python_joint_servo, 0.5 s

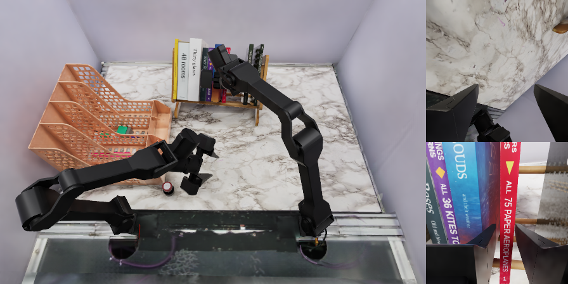R joints 37 124 115 -43 22 32, 486 -25 177, 68 4 -73, -2 -100 -7, 21. L joints -55 68 38 -15 10 -116, 165 17 121, 25 -67 -70, 75 -32 58, 60. Camera -169 17 853, 50 0 -87, 1 -100 1
right.servo_j([0.642, 2.159, 2.001, -0.749, 0.381, 0.553])
right.gripper.move(0.021)
left.servo_j([-0.959, 1.191, 0.661, -0.263, 0.173, -2.021])
left.gripper.move(0.060)

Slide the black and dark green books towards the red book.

right.servo_j([0.553, 1.870, 1.757, -0.822, 0.369, 0.506])
right.gripper.move(0.069)
